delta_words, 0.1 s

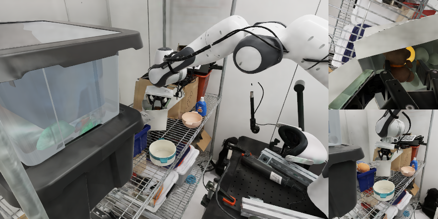R -40 529 945, -12 99 12, -99 -13 9, 43. Camera 650, 0 49 87, 100 0 0

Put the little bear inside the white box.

R right 2 up 1 near 1 tipnear 1 close 1
